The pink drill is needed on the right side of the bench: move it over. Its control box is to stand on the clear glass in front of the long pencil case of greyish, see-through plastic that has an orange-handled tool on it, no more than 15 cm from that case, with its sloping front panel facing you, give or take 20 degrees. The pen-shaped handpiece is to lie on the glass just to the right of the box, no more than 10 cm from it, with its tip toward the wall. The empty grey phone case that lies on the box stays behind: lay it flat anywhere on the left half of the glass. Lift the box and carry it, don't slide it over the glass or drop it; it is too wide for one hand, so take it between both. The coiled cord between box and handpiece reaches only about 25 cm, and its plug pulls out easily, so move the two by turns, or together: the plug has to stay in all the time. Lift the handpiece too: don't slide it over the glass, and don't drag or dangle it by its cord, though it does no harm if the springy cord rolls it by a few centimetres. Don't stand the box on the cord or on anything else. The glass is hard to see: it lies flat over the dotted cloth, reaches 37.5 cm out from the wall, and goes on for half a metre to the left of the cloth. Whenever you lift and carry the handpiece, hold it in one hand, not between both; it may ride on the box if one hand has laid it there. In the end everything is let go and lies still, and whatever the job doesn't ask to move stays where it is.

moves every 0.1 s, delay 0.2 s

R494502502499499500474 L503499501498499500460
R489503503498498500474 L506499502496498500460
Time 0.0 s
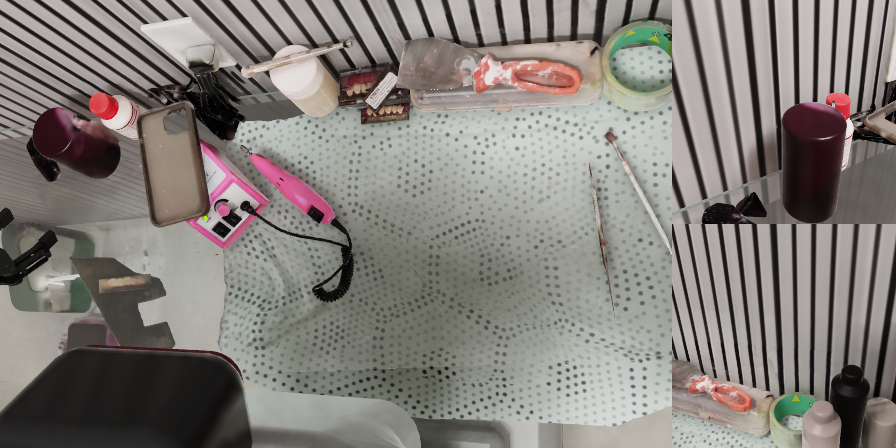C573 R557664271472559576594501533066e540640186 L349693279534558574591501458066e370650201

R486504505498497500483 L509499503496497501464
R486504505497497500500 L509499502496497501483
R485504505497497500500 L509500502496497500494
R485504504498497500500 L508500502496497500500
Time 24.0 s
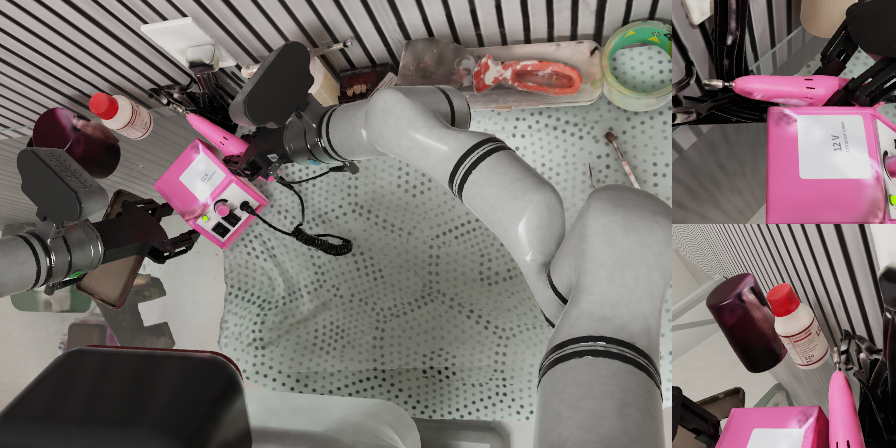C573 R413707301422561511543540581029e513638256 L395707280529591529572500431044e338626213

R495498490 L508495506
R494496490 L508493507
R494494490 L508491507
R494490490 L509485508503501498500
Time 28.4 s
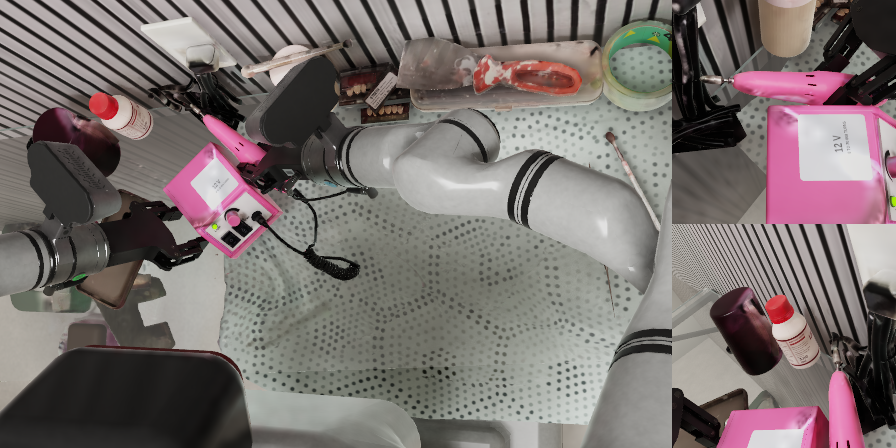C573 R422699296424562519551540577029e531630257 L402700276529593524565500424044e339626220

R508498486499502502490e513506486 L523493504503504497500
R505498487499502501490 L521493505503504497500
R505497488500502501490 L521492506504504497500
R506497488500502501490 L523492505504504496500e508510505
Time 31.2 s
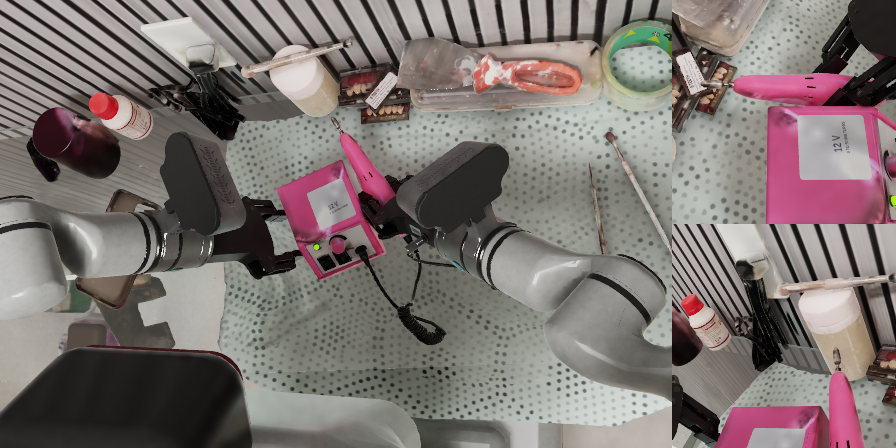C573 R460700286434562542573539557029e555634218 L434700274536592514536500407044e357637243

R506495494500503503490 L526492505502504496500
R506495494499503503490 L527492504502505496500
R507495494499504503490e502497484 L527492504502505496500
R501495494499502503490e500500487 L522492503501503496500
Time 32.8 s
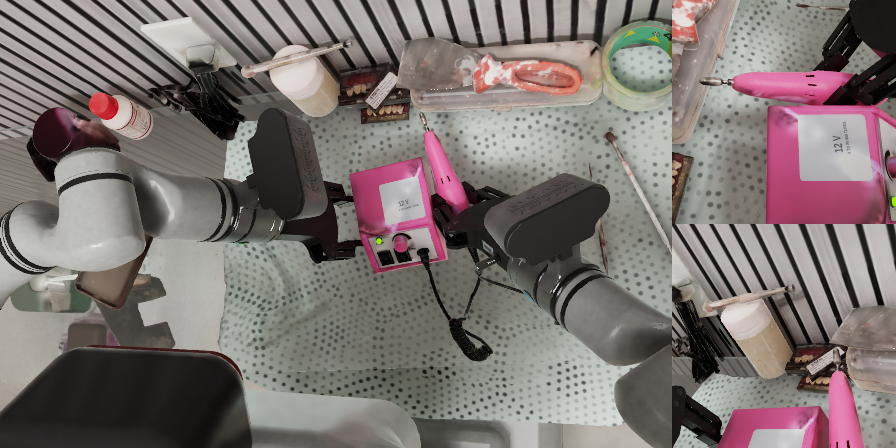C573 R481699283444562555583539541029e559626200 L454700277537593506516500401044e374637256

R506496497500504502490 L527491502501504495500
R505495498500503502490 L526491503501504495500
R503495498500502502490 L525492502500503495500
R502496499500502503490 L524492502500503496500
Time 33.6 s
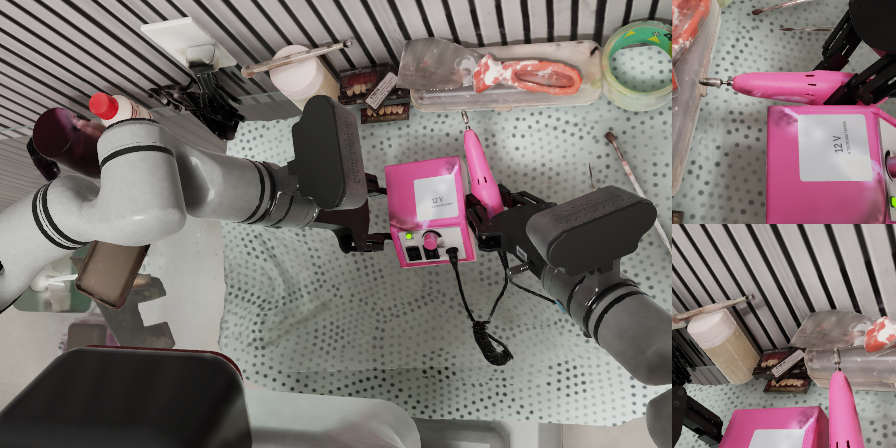C573 R490699282448562559585540533029e561621196 L462701278538593503508500400044e381635261

R499497499500502502490 L521492501501502495500e505494507
R498497498499503503490 L520492501500502495500e505493508
R497497498e501498500 L519492500500502496500
R496496499e502497502 L518492500501502496500
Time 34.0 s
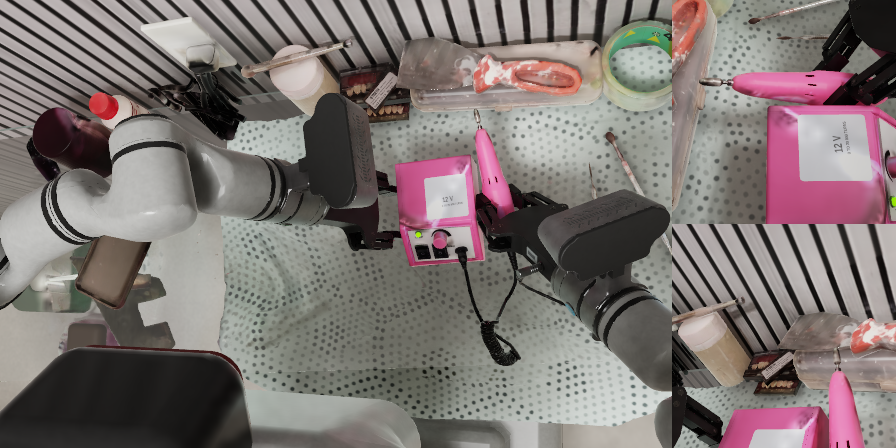C573 R493700282450562561586539531029e561620195 L465701279538592502506500400044e383634262

R497497498500501502490 L519492500501502496500
R497498498 L519493500501502495500
R497498498e502497501 L519493499500502495500
R497498498500501501490 L519493499500502495500e504494505
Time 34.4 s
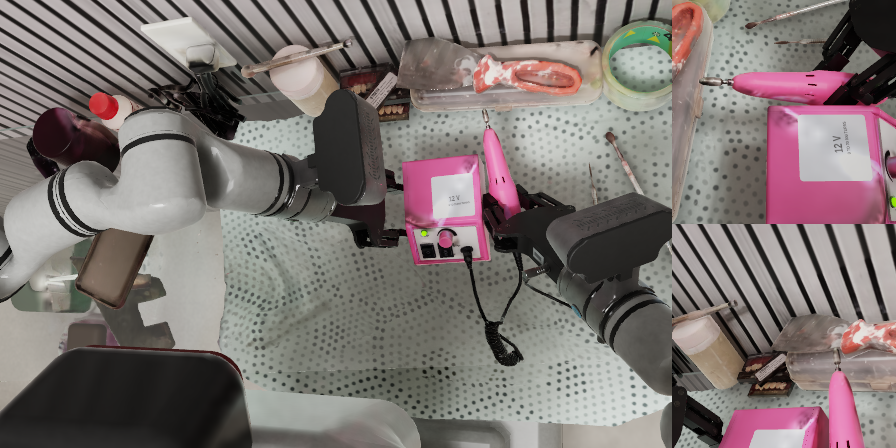C573 R494700282451561562587540530029e561620193 L466701279538592502504500400044e384633264

R497498498 L519493499500502496500e505493506
R496498498e504495505 L518493498500502496500
R496498498500500502490e506493509 L518493499500502496500
R496498499 L518493499500502495500
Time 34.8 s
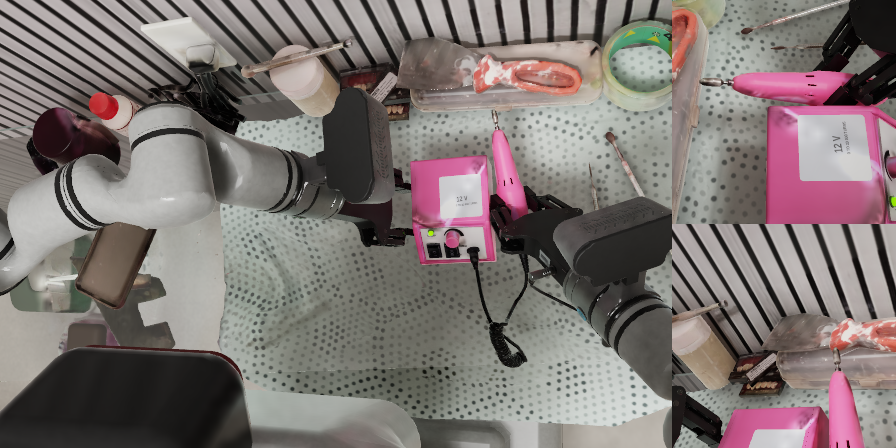C573 R496700282452562562587541527029e561620192 L468701279538593500502500400044e385632265

R495497499 L517492499501501495500
R494497499 L516492498501500495500
R493497499 L515492498500500495500
R492497499 L514492498500500495500
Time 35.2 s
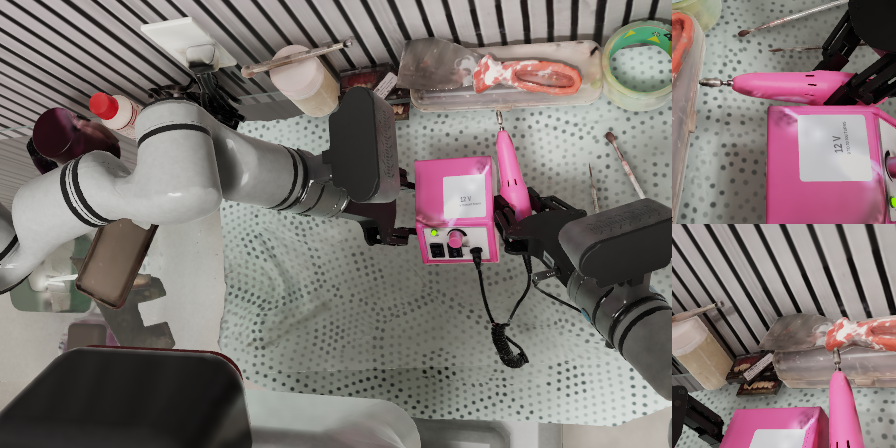C573 R497700282452562562588539528029e562618194 L469702280538592500501500400044e386631265

R492497500 L514492499500500495500
R492496500 L514492499500500496500
R492496500 L514492499500501496500
R492496500 L514492499500501495500
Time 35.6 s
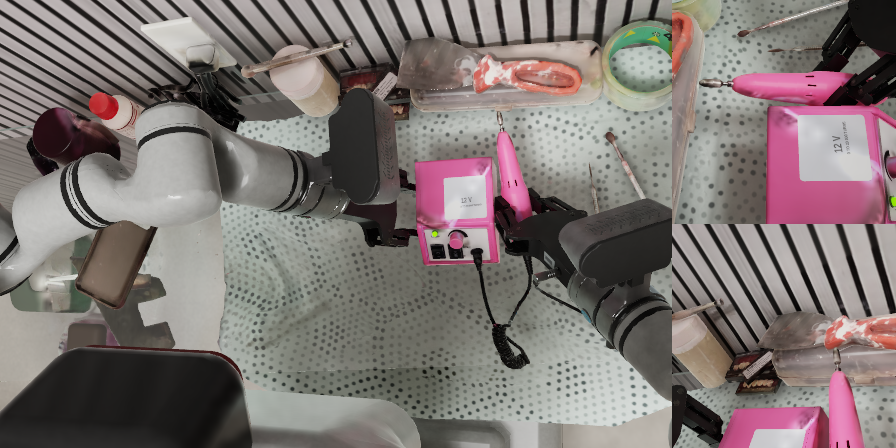C573 R497701282452562562588539528029e562618194 L469702279538592500501500400044e386632265

R492496499 L514492499500500495500
R492496500 L514491498500500495500
R492496500 L514491499500500496500
R492496499 L514491499501500496500
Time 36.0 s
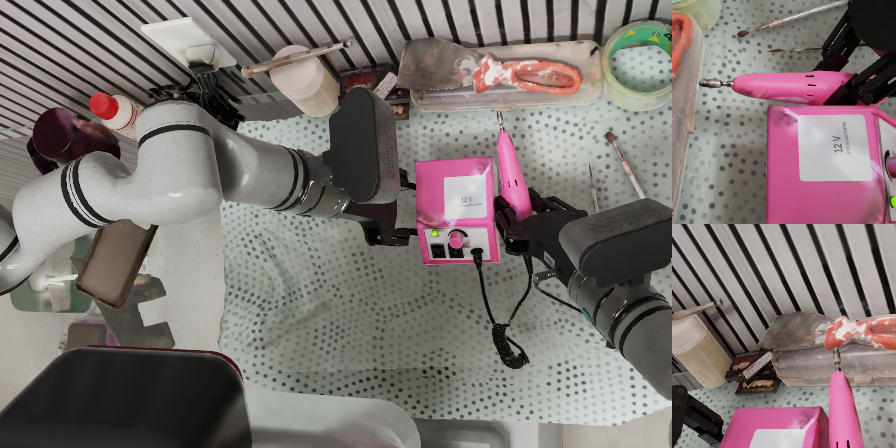C573 R497701282452562562588539528029e562618194 L469702279538592500501500400044e386631265

R492496499 L514491498501500496500
R492497499 L514492498500501495500
R492497499 L514492498500501495500
R493496499 L514492498500500495500
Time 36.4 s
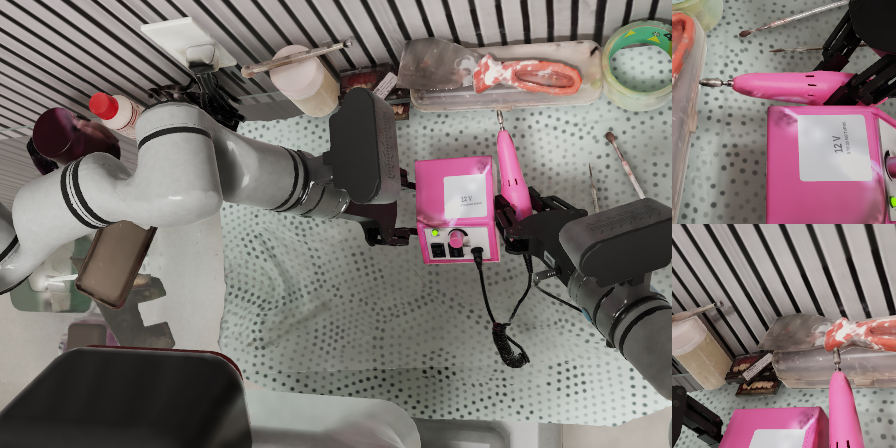C573 R497701282452562562588539528029e562618194 L469702280538593501501500400044e386631265

R493496500 L515492499500500495500
R492496500 L514492499500500496500
R492496500 L514492499500500496500
R492496500 L514492499500500496500
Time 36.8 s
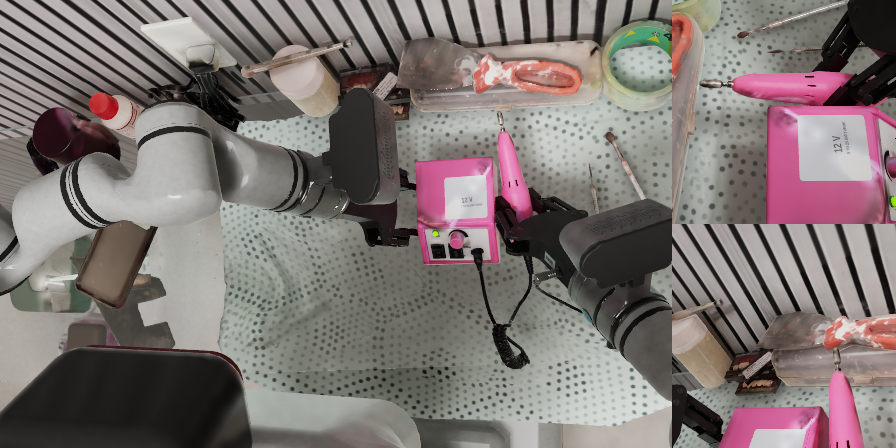C573 R497701282452562562588539528029e563618194 L469702279538592500501500400044e386631265

R492496499 L514492499500501496500
R492496499 L514492499500501496500
R492496499 L513492498501500495500
R491496499 L513492498501500495500
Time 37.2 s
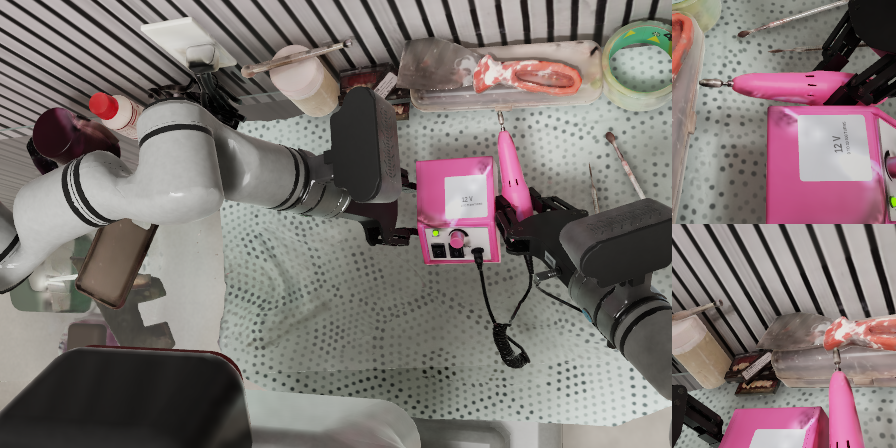C573 R497701282453562562588539528029e563618194 L469702280538592500501500400044e386631265

R491497499 L513492498500500496500e501497502
R492496500 L513492499500501496500
R492496500 L514492499500501496500
R492496500 L514492499500500495500
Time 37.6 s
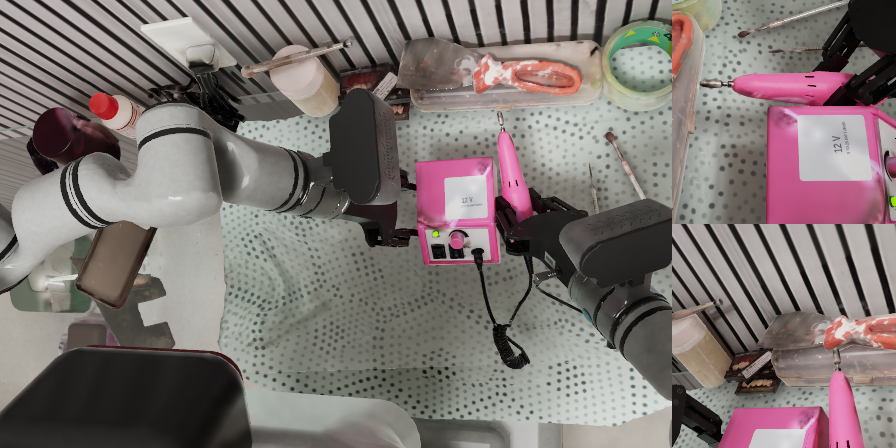C573 R497701282452562562588539528029e562618194 L469702279538592500501500400044e386631265

R492496500 L514492499500500495500
R492496500 L514492499500500496500
R492496500 L514492499501500496500
R492496500 L514492499501501496500
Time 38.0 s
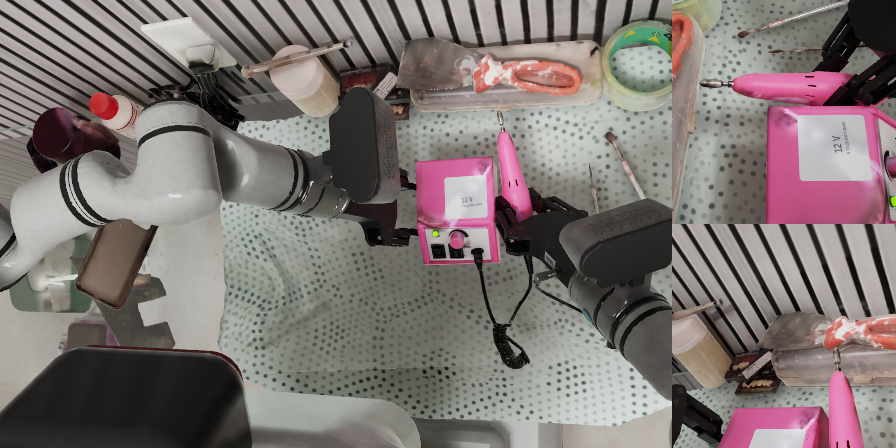C573 R497701282452562562588539528029e563618194 L469702279538592500501499400044e386631266

R492496499 L514492499501501495500
R492496499 L514492499500500495500
R492496500 L514492499500500495500
R492496500 L514492499500500496500
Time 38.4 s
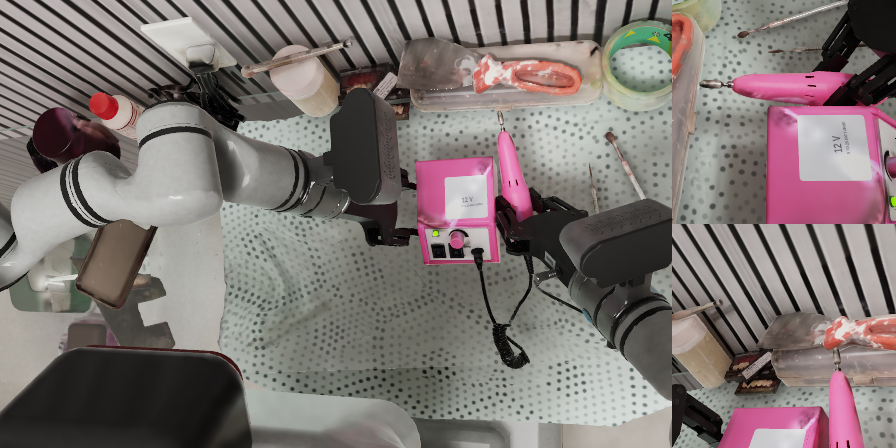C573 R497701282452562562588539528029e563618194 L469702279538592500501500400044e386631266

R492496500 L514492499500500496500
R492500500 L513496499500500496500
R492504500 L513501499500501495500
R492506500 L512503499500501495500
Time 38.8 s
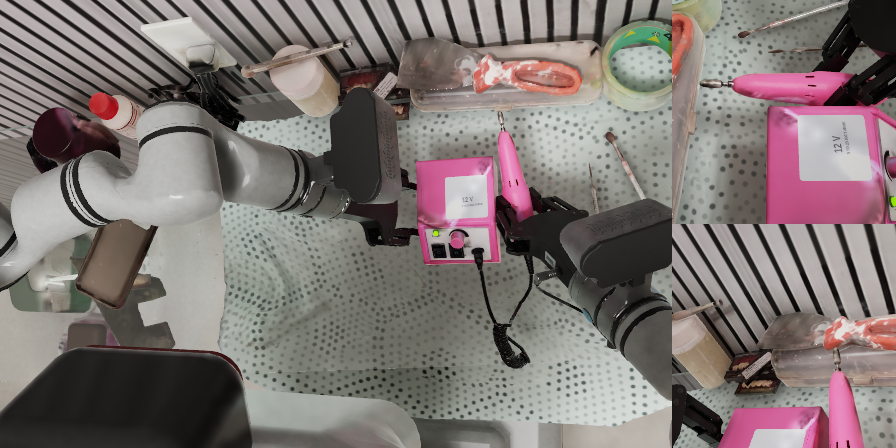C573 R497701282452562562588539528029e563618195 L469702279538592500501500400044e386631266

R492506500 L511503499500500496500
R493505500 L510503499501500496500
R494504501 L509503499501500496500
R495502501 L508501500500500497500e498499501
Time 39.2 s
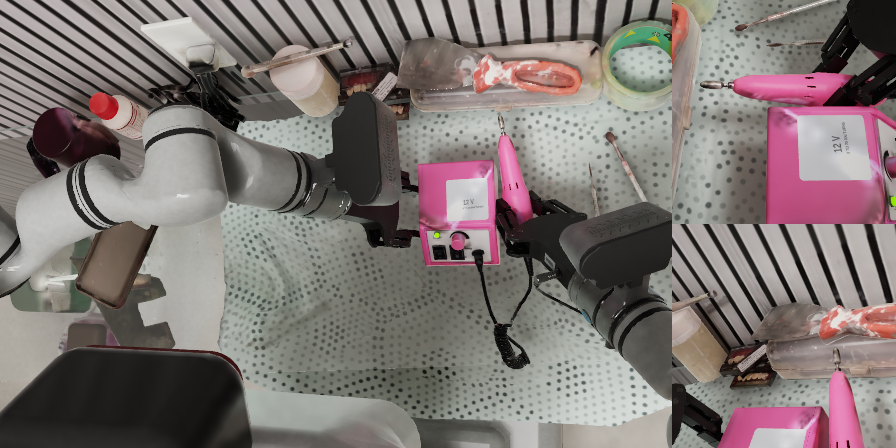C573 R497705281452562562588539528029e563619197 L469706279539592500500500400044e385632265

R496501501 L506501500e498497502
R497499502 L504501501
R498499501 L502501500
R501498501 L498499500
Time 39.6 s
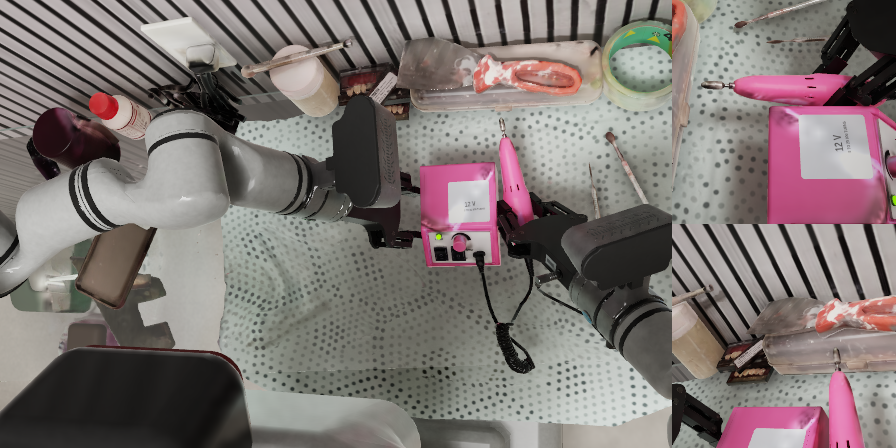C573 R497707282452562562587540528029e564619200 L469707279540591500501500400044e384632264

R504497501 L494498500
R507500499497503496490 L493497500
R509503496493506492490 L494495500
R501504489492506497490 L497496500
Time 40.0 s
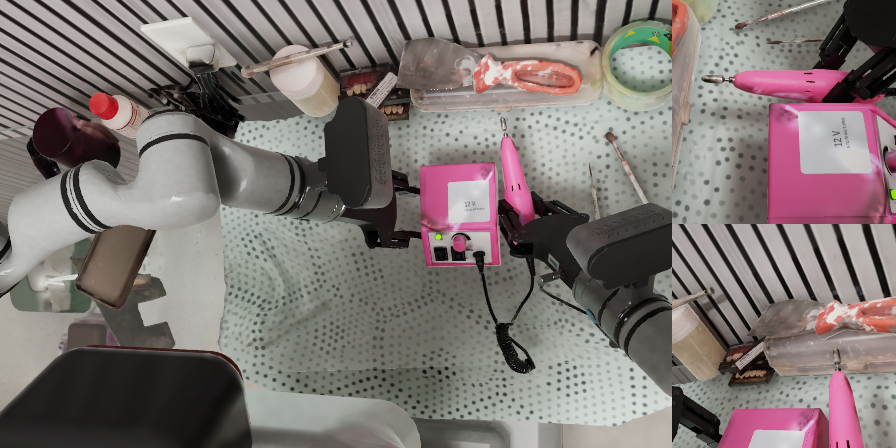C573 R500706283454563562589537529029e562620198 L467707279542591500500500400044e382632264

R501507489492505496490 L497496501
R504503494493505493490 L497495500
R503502495494505493490 L497495500
R503503495494504494490 L497496501
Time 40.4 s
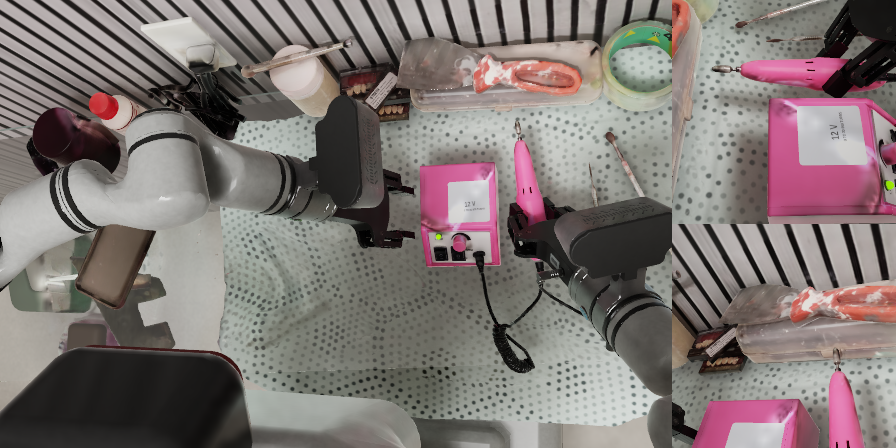C573 R501707280464573558593532517029e551629185 L466705279542591500500500400044e380632264

R504502497495504494490 L497496501
R503502497495504494490 L497496500
R502501498496503496490 L498497500
R502500499497503496490 L498497500
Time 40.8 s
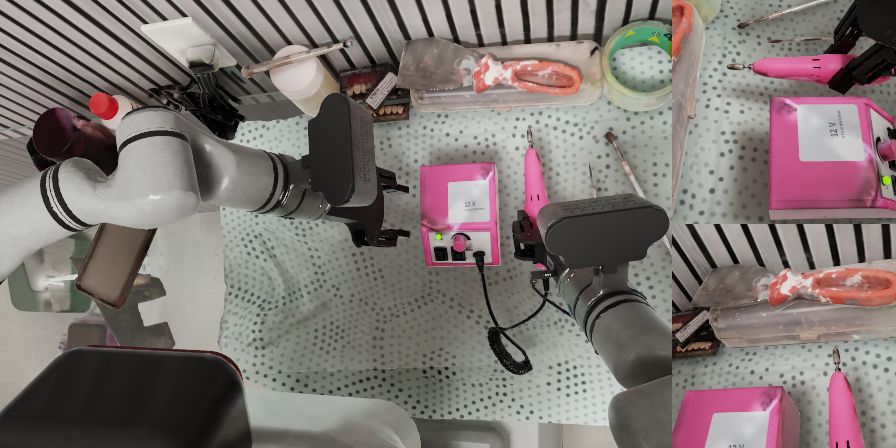C573 R503709277475581553596525508029e544636184 L465704279542591500500500400044e379631264

R503501499496503495490 L498496500
R501501499496503495490 L498496500
R502501500496503495490 L497496501
R500500500497502497490 L498497501
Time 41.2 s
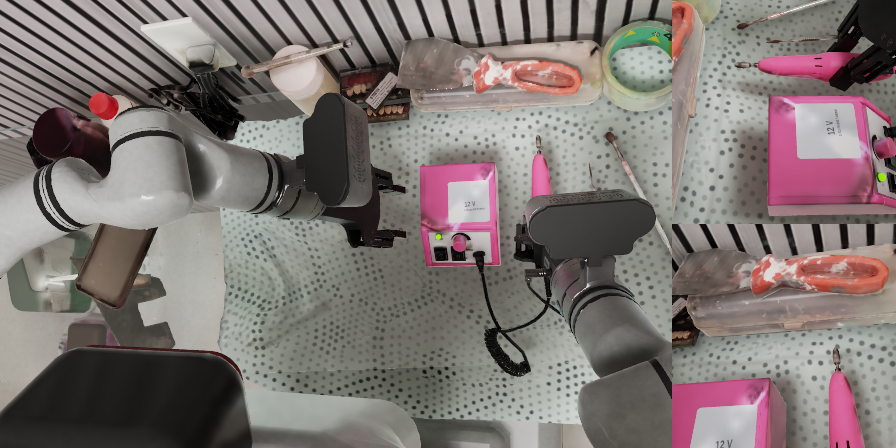C573 R505710276482586549598519503029e540640187 L464703279542591500500500400044e378631264

R499501501e491507502 L499498501
R499502501e492504497 L499497500
R501505499 L498497500
R501505500 L498497500
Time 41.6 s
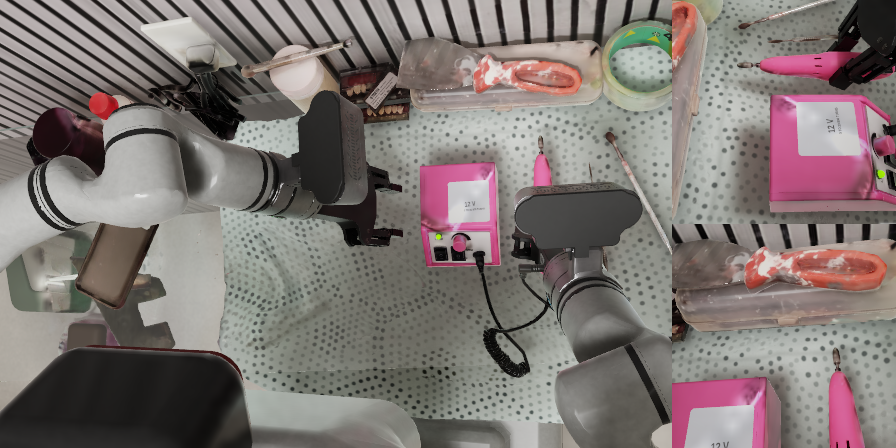C573 R505710276485587547599516501029e538643189 L464702280542591500500500400044e378630264

R501505499 L498497500
R500503500 L499498500
hold
hold
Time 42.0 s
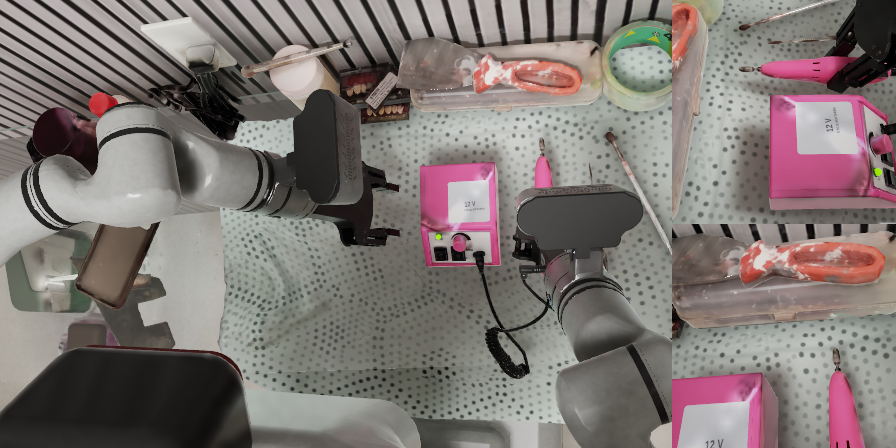C573 R505712276485587547599516501029e537643188 L463701280542591500500500400044e377630264

hold
R500500500500500499514
R500500500500500499514
R500500500500500500512
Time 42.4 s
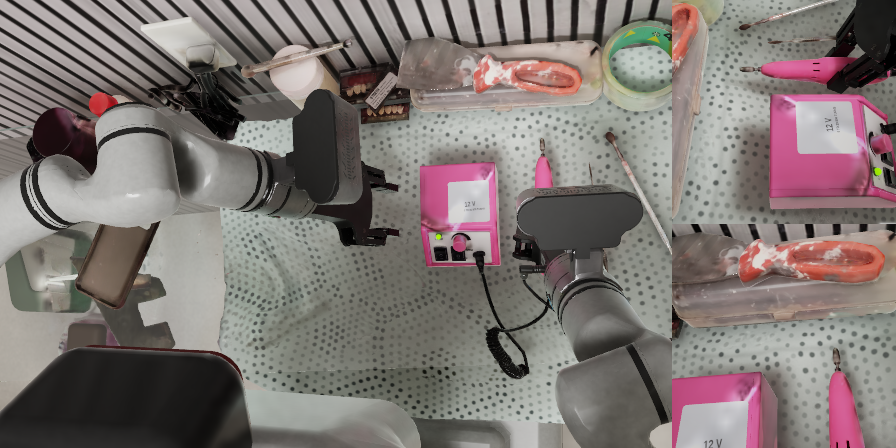C573 R505712276486587547599516501030e537643188 L463701280542591500500500400044e377630264

hold
hold
hold
hold
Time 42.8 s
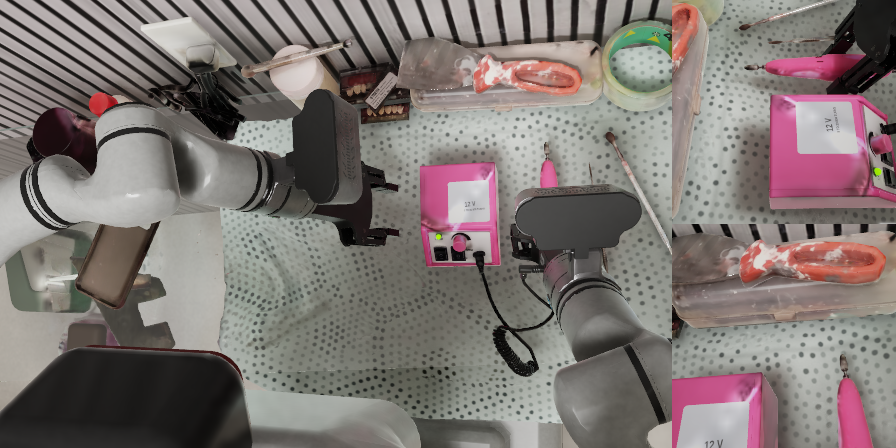C573 R505712276486587547599516501042e537643188 L463701280542591500500500400044e377630265

R501494499498500501500 L498496500
R501488499496499502500 L496493499
R500484501496498502500 L494491499
R500485501495498502500 L494492499
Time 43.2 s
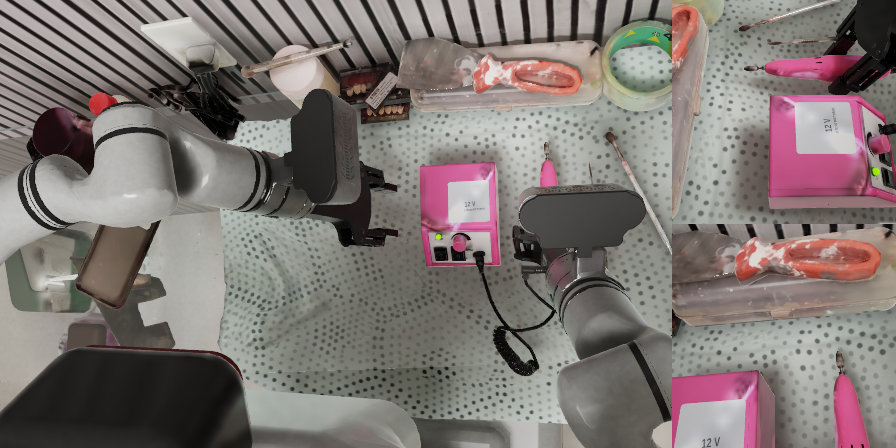C573 R506710276485588544599517500042e539643191 L462699279542591500500500400044e376629265

R500485500495498502500 L494492499
R500487501496498501500 L495493499
R501487500496498501500 L494492499
R503486500495498502500 L493490499
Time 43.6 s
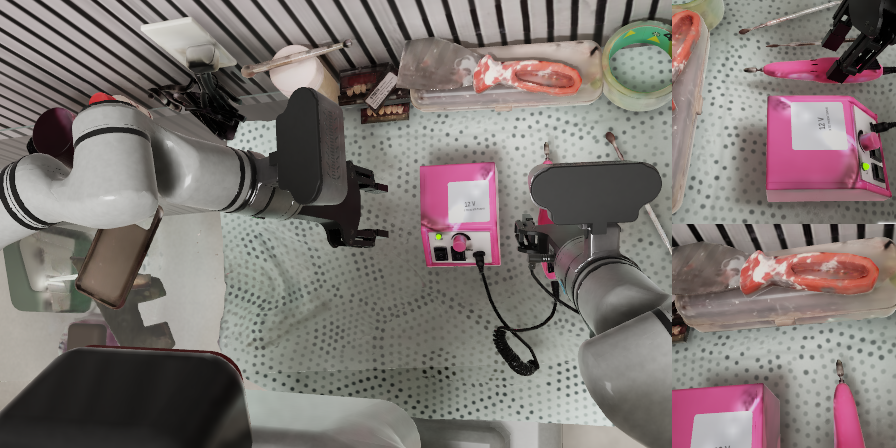C573 R506705276482591537598520500042e545642199 L460696279542591500500500400044e374628265

R504485499494498503500 L493489499
R505486498493498502500 L493489499
R504489499495498501500 L494492499
R504489500495498502500e506495515 L494492500
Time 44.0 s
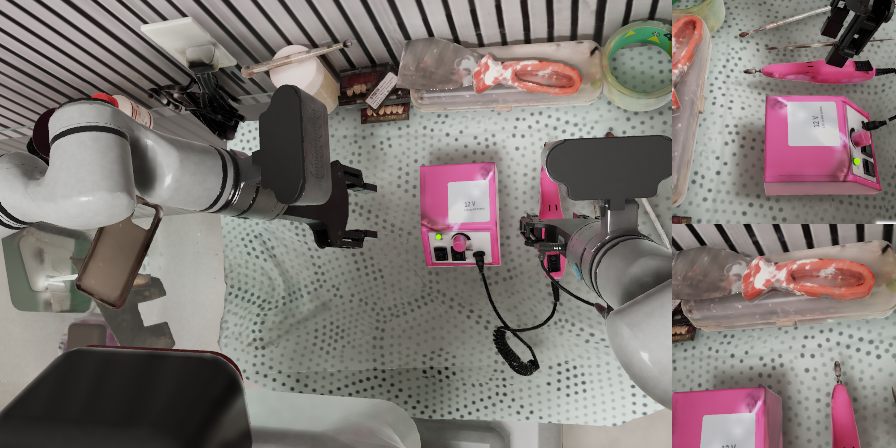C573 R508699275478593529597523500042e549639207 L458692278542591500501500400044e372626265

R505489498494498503500e507493515 L494490499
R506487498494498503500 L493489499
R507487498494498502500 L493488499
R505490499496498501500 L494492500
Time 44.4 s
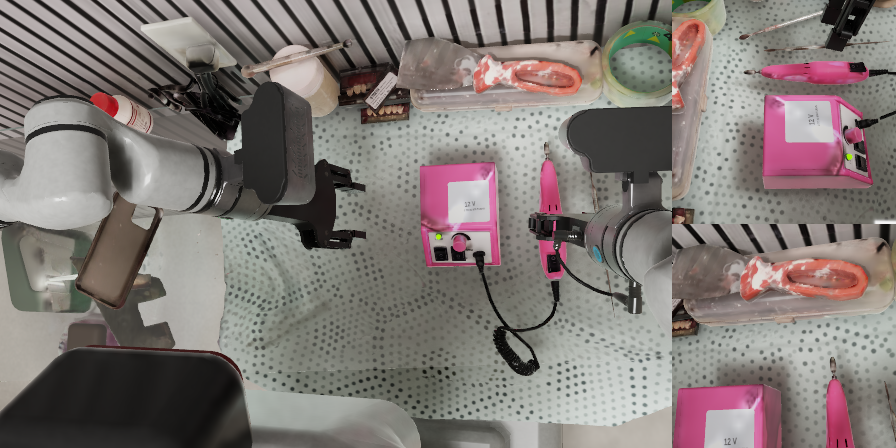C573 R510695274474594521596527500042e553636213 L455688277542591500500500400044e370624266

R501495500 L497497500e499502498
Le500504498
hold
hold
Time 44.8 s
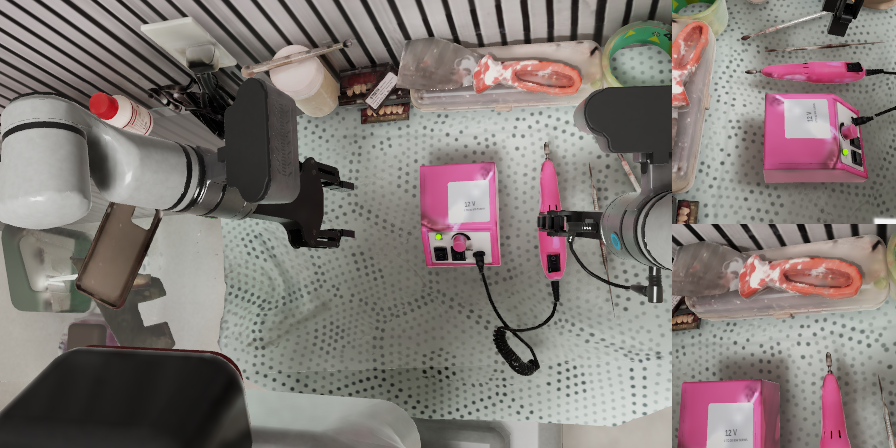C573 R511692274473595517596527501042e555634216 L454686278542591500501500400044e369623266

hold
hold
hold
hold
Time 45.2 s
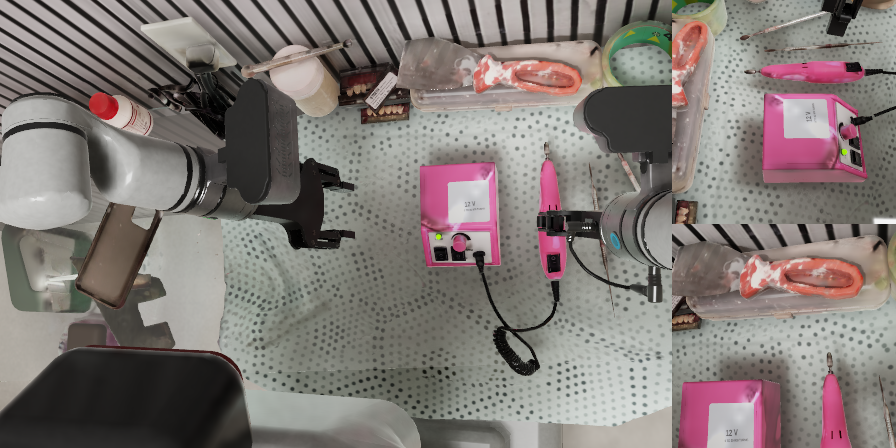C573 R511692274473595517596527501042e555634216 L454686277542591500501500400044e369624265

hold
hold
hold
hold
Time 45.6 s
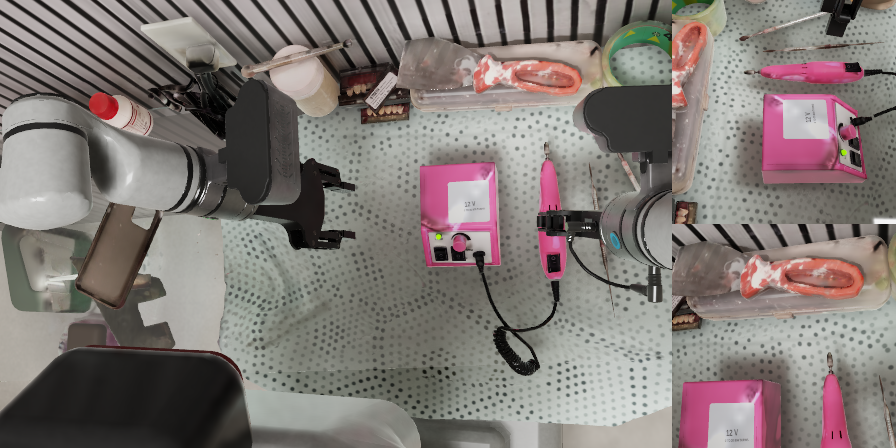C573 R511692274473595517596527501042e555634216 L454686277542591500500500400044e369624265

hold
hold
hold
hold
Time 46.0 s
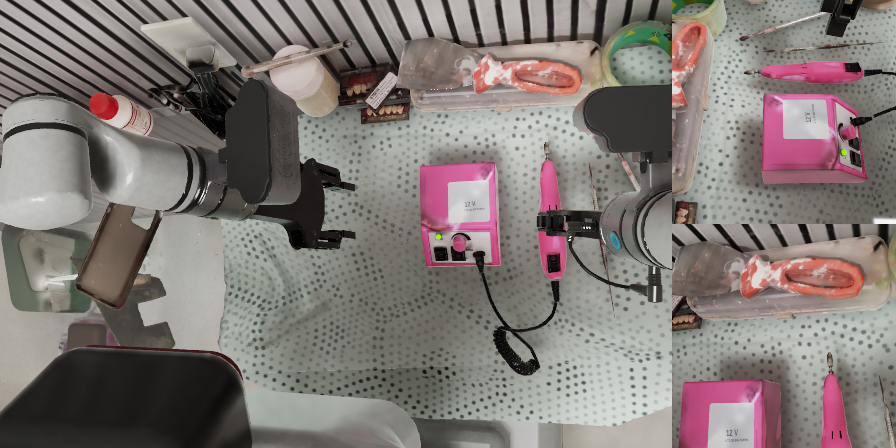C573 R511692274473595517596527501042e555634216 L454686277542591500500500400044e369624265

done
